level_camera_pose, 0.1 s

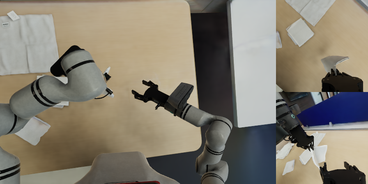R 89 620 27, -69 59 42, 69 37 62, 64. L -67 614 39, 0 100 -1, 67 0 74, 9. Camera 855, 13 99 2, 99 -13 0
R522655257431559542569537562064 L483653260500600499567500574009

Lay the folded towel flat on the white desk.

R516654253428559537566541563064 L491653264500600500570500572000
